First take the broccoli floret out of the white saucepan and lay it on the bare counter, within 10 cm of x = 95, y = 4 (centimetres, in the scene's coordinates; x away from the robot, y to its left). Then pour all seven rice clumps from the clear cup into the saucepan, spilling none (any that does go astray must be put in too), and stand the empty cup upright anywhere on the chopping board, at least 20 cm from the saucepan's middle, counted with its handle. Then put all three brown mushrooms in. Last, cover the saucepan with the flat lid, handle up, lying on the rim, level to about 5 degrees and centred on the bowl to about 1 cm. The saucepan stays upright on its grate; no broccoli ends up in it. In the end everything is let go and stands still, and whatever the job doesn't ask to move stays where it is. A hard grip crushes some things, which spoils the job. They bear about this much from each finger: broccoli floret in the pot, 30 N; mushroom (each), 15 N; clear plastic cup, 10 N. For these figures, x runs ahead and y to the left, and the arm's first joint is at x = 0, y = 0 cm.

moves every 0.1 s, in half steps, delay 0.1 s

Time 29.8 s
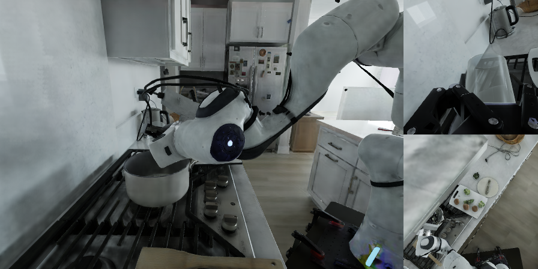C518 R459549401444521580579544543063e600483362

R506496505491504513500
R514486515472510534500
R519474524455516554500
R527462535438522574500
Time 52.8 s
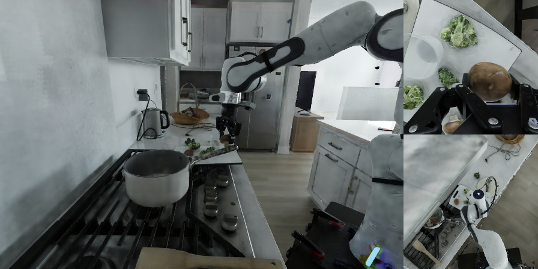C518 R524572457496600498556501417056e616478384

R506470502503506490500
R506484502503506490500
R503488502503506490500
R502486504503504490500
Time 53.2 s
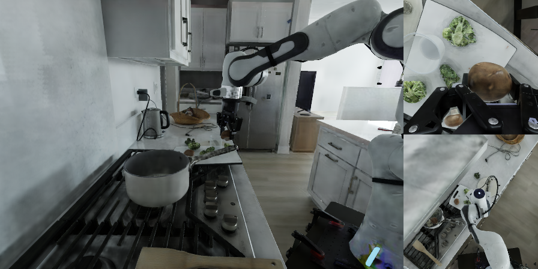C518 R525570457496600498556501417056e617477384

R502486504503504490500
R499488504503504492500
R495492504502504494500
R495500504
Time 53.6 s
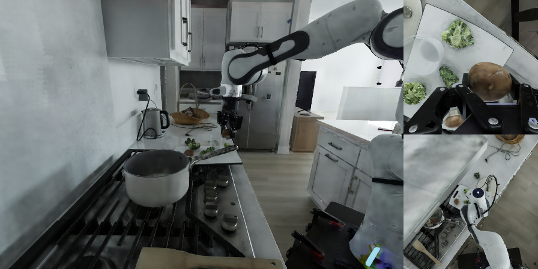C518 R525568457499600499555500416056e617478384

R496504505
R498506506
R500504503
hold
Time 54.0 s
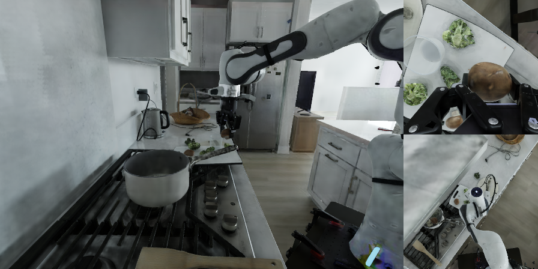C518 R524569457501600500554499416056e616478384

hold
R503498500
hold
hold
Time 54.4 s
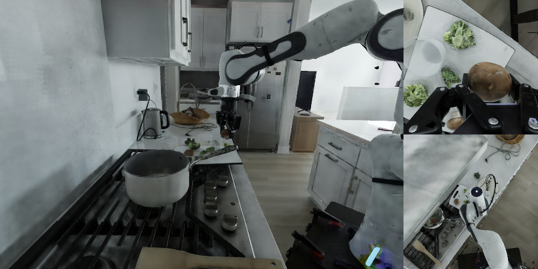C518 R525569458501600500554499416056e615478384

R501498496
R501498496
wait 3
R499490494
R494482491500502503500
R476452475500510503500
R462426460499520502500
R431424432500528500500
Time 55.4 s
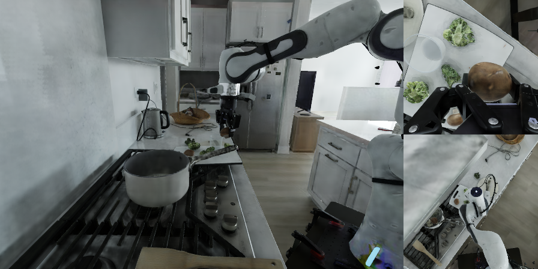C518 R523565455500600499551500414056e616478383

R408432412500534500500
R384460395500536500500
R373486386501538498500
R361504385500540497500
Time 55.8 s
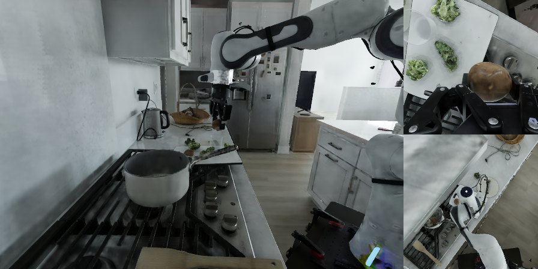C518 R509554440498600500537501407056e613478381

R354514385498542496500
R350518387498542496500
R347516387500542497500
R345516386500542497500
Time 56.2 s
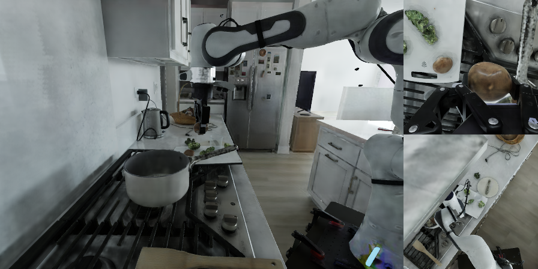C518 R490554421498600500519500402056e602482377

R344514385500542497500
R345516386498542496500
R346522389500540497500
R358546403500532497500
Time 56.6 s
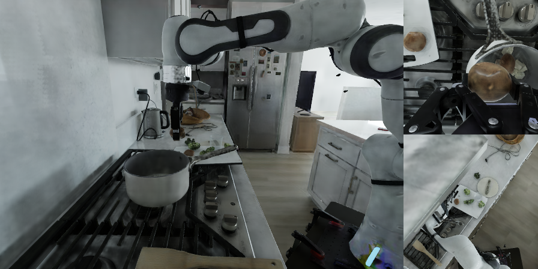C518 R471554402499600500499500400056e588491373

R370572417500524497500e376626500
R400602444500516497500
R425624467497510498500
R453634493498508499500
